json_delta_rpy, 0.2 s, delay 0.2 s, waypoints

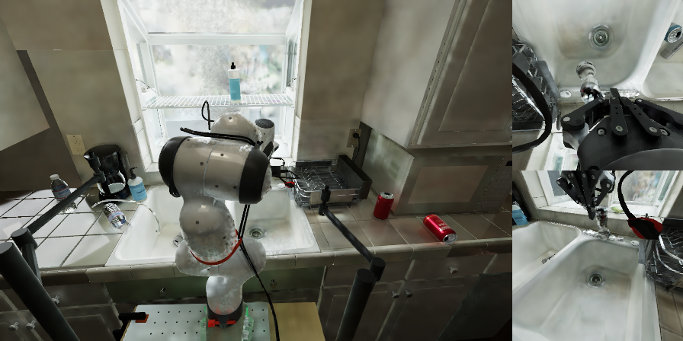R 479 -123 169, 42 4 -91, -4 100 3, 0. Camera -478 -87 735, 88 -2 -48, -3 -100 0

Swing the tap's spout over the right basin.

{"arm": {"position": {"x": -0.5, "y": -9.8, "z": -1.6}, "rotation": {"roll": -1.7, "pitch": 0.5, "yaw": 1.4}}}
